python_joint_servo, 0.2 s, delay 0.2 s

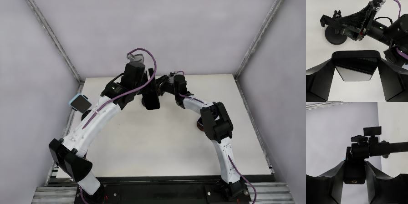R joints 22 138 100 30 -36 92, 536 55 181, 52 85 -11, -15 -3 -99, 35. L joints -35 99 105 -37 -13 -28, 419 56 318, 80 -26 -54, -12 -95 28, 76. Camera -81 20 904, 57 2 -82, -1 -100 -2
right.servo_j([0.380, 2.403, 1.739, 0.520, -0.623, 1.607])
right.gripper.move(0.035)
left.servo_j([-0.604, 1.727, 1.827, -0.653, -0.222, -0.480])
left.gripper.move(0.076)

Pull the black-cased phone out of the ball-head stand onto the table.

right.servo_j([0.386, 2.455, 1.754, 0.695, -0.580, 1.639])
right.gripper.move(0.000)
left.servo_j([-0.642, 1.837, 1.943, -0.997, -0.258, -0.874])
left.gripper.move(0.035)
